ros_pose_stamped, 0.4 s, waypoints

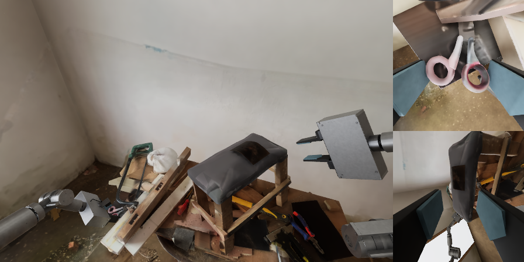R 478 -319 446, 62 44 -64, -52 -38 -77, 44. L 550 377 12, 36 -40 -84, -73 -68 1, 73. Base. Camera 64 2 793, 82 -1 -57, 0 -100 1
right_pose: {position: {x: 0.4776, y: -0.3186, z: 0.4461}, orientation: {x: -0.807, y: 0.413, z: -0.194, w: 0.374}}
right_gripper: {position: 0.0445}
left_pose: {position: {x: 0.5499, y: 0.3770, z: 0.0120}, orientation: {x: 0.881, y: -0.382, z: 0.255, w: 0.114}}
left_gripper: {position: 0.0730}
base: {forward: 0.0000, left: 0.0000, turn_left: 0.000}

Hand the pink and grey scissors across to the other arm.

right_pose: {position: {x: 0.4779, y: -0.3186, z: 0.4462}, orientation: {x: -0.807, y: 0.413, z: -0.194, w: 0.374}}
right_gripper: {position: 0.0451}
left_pose: {position: {x: 0.5366, y: 0.3940, z: 0.0143}, orientation: {x: 0.880, y: -0.384, z: 0.255, w: 0.112}}
left_gripper: {position: 0.0554}
base: {forward: 0.0000, left: 0.0000, turn_left: -0.001}
